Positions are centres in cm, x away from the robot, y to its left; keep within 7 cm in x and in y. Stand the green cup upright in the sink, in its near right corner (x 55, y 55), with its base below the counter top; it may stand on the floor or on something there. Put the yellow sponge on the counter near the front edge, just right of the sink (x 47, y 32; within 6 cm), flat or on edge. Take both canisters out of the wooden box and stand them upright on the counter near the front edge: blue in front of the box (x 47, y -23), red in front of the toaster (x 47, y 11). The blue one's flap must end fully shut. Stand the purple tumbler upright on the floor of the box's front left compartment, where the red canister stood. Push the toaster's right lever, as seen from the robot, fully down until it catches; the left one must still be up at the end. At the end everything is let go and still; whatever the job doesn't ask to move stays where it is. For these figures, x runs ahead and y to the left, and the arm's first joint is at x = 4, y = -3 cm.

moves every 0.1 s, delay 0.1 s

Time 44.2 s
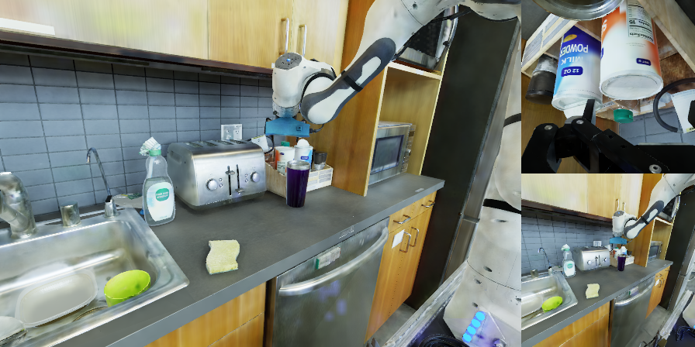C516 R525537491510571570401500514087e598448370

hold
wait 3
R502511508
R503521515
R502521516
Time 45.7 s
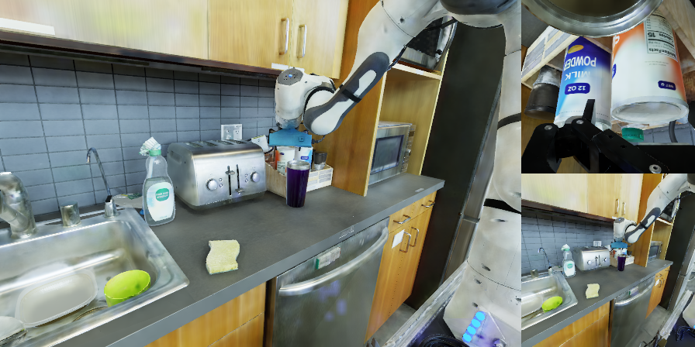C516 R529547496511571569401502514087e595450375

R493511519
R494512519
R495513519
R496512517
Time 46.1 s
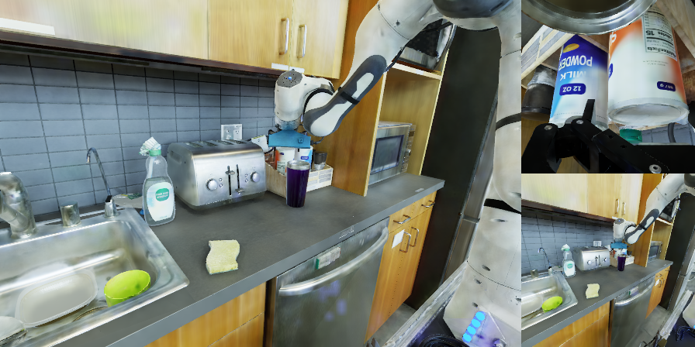C516 R529548498511571570401501513087e594451377

R496511515
R496508513
R495506512
R496506512
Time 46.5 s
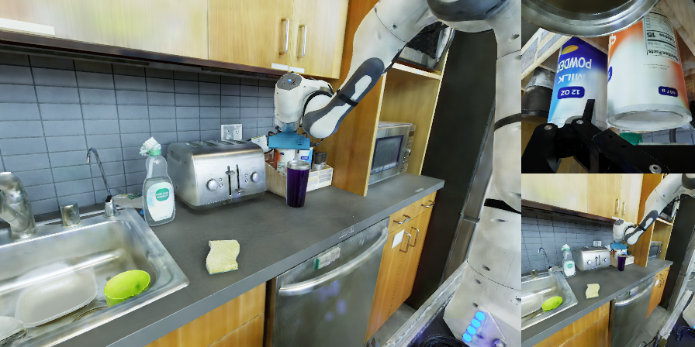C516 R529550499511571570401502514087e593452378

R496506512
R496505510501500502460
R496504507500500501460
R497502503500500500460
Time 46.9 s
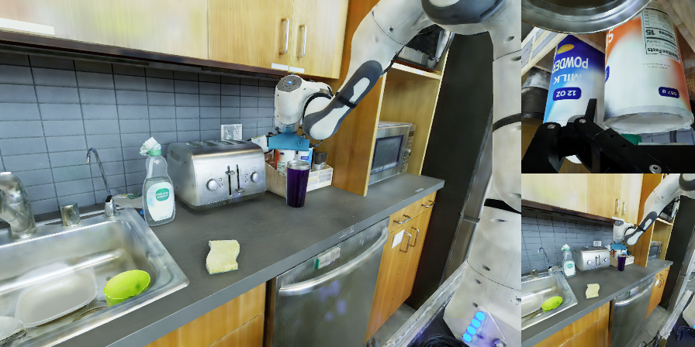C516 R528551501510571570401500513080e592453379

R498500500500500500460
R498501499500500500460
R498501499500500500460
R498500499
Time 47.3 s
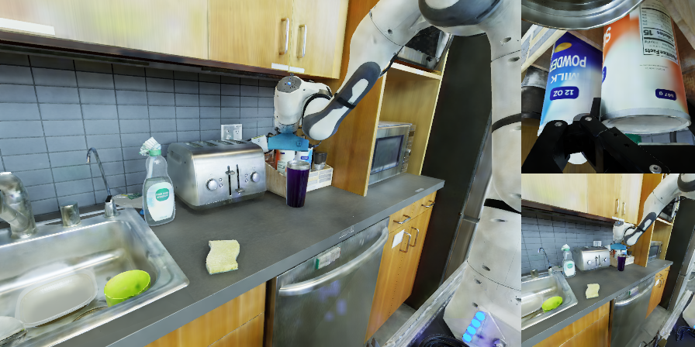C516 R528551502510571570401500514077e592453380

R498500499
R498500499
R498500499
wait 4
R499483499
R500466499
R500446499
R502428499
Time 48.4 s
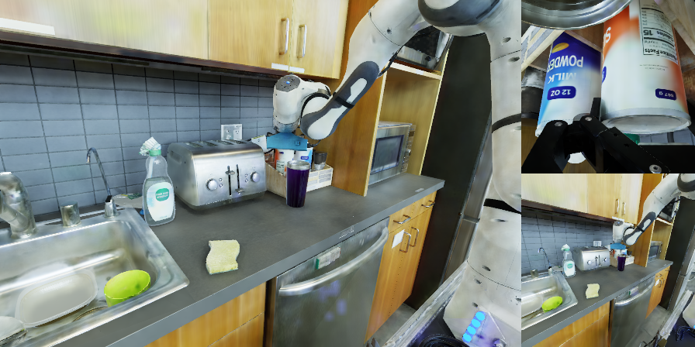C516 R527550502510571570401499514077e592453379

R505416495
R509412490
R521427479
R531444469499498498490
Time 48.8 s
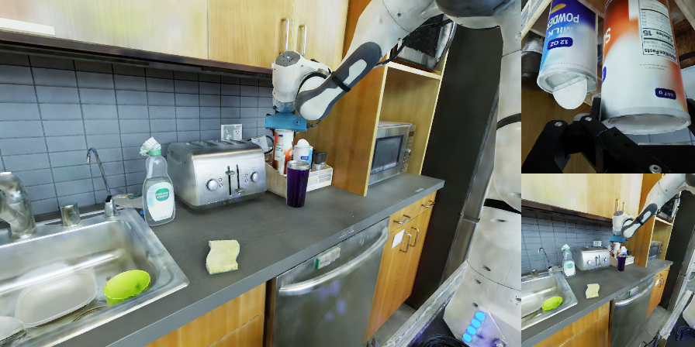C516 R526531503509571570401498515077e595450375

R539458462499498497490
R535473466498498497490
R538460469498498497490
R541443473499498497490
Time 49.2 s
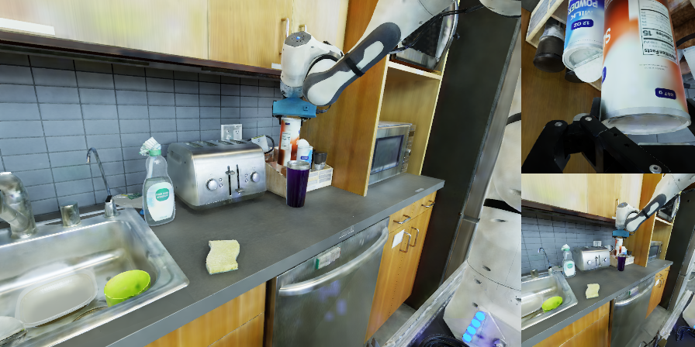C516 R531522498509570570401498515077e603446367

R545427471499498498490
R538439475
R540438470500498498490
R532456460499498498490
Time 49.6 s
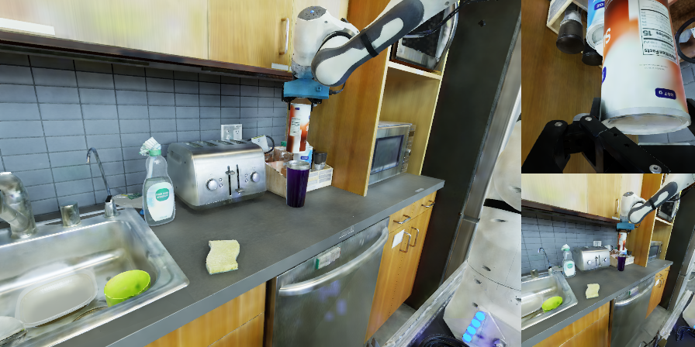C516 R539506493509570570401498515077e611444359

R526468450499498497490
R519476442499497497490
R514483450499497498490
R511490450499497498490
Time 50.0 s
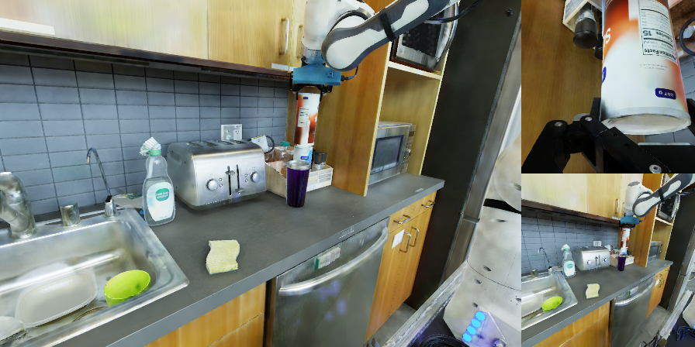C516 R543498483510570570401498515077e618443351

R510496449
R508500445
R508499452
R508498451
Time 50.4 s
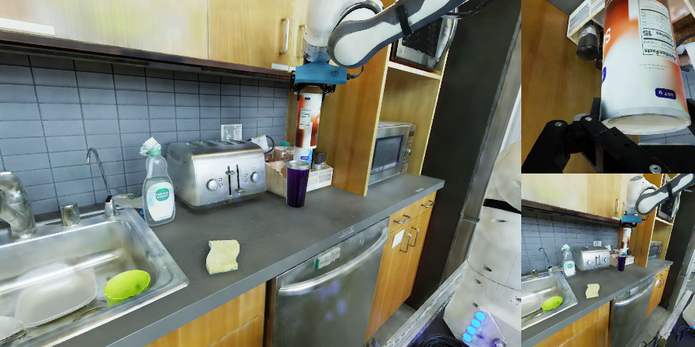C516 R542500472509571570401500513077e623443345

R509498450
R508499446
R509498454
R509498453
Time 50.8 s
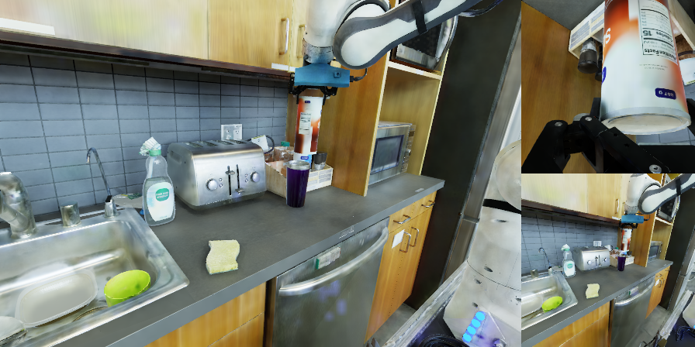C516 R540502460508572569401500512077e627444340

R510499452
R509500448
R510498456
R510499455
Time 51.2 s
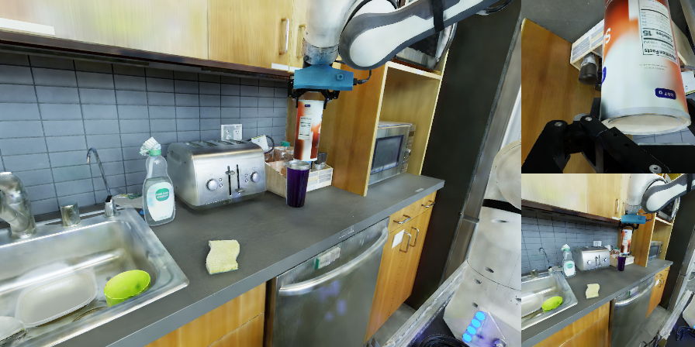C516 R538505447508572569401499512077e631446335

R510500454
R509502450
R510500459
R508504461
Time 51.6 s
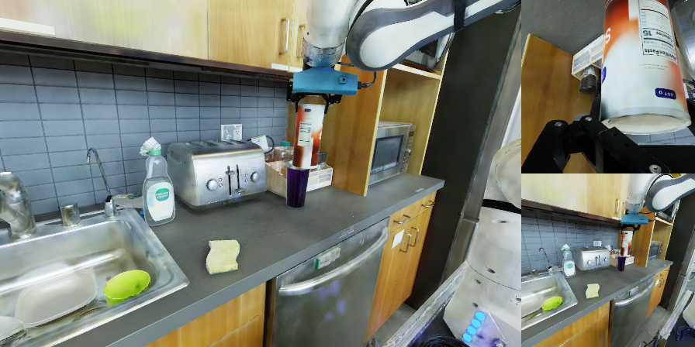C516 R536508435508572569401499512077e635447332

R506510463
R503515461
R505511469
R502516476
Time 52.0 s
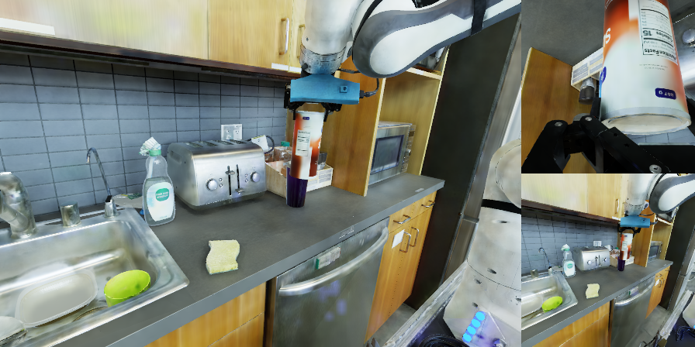C516 R533513424507572569401499512077e636448330

R499522483
R495529486
R495525490
R491527496
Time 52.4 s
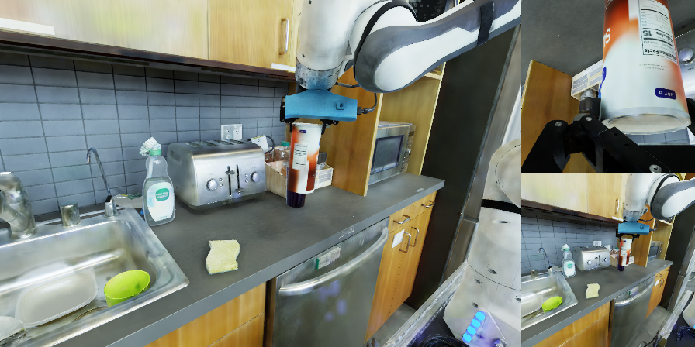C516 R530521418508572569401499512077e634447330

R489528502
R486532506503501499490
R490525508503501499490
R491528508503500499490
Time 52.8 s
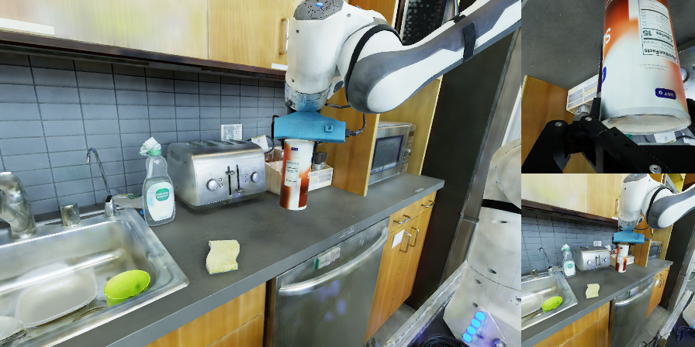C516 R525532416508573568401499513077e627445333

R492527508504500499490
R495520508504500499490
R498519507504500499490
R500516507503500499490
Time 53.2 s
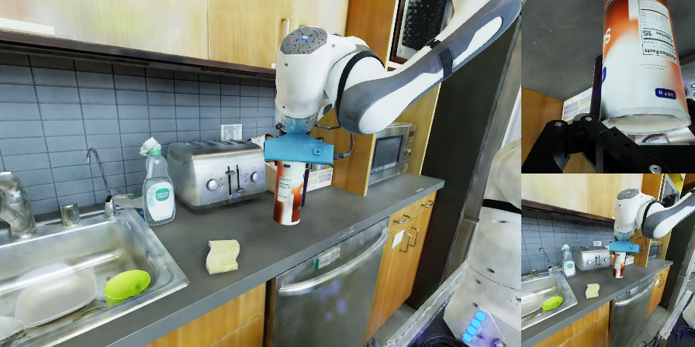C516 R522543416509573568401499514077e619444338

R502513507504500499490
R504506507504499499490
R505504507504499499490
R506502507504499499490
